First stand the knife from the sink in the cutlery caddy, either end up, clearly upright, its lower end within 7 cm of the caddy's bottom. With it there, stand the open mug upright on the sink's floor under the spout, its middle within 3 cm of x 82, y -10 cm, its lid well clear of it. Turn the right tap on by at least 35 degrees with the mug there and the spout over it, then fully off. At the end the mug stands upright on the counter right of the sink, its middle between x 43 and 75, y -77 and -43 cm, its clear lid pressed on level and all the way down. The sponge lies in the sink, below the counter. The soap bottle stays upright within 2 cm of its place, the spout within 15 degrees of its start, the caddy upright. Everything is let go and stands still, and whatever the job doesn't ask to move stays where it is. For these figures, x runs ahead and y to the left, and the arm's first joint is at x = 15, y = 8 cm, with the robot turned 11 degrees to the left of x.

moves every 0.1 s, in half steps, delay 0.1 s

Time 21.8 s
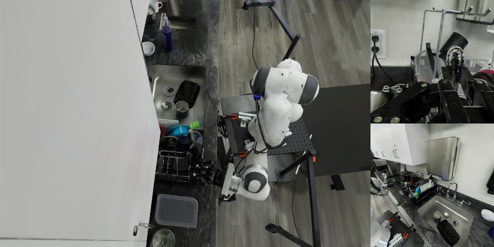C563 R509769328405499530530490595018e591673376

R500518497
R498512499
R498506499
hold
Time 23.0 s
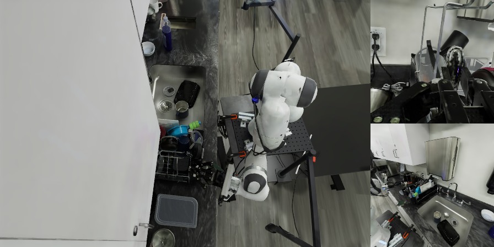C563 R509771328404498530530490595018e590674374

R500502500500498500530
R500502500500498500530
R502504501500500497522
R502504501500500497514
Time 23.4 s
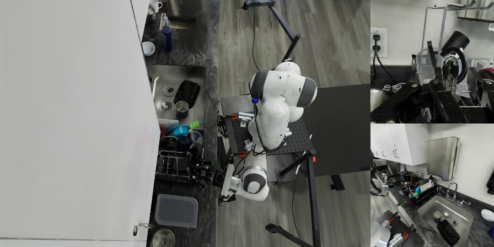C563 R509770327404498529529490595039e590674374

R502504501500500497505
R502504501
R502504501
R502504501
R503502502
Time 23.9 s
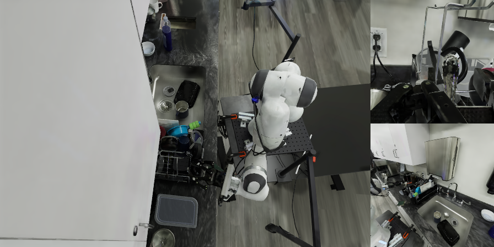C563 R509771327404498529529490595048e590674374

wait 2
R502500504
R521498499
R539498493
R557502492488512506500
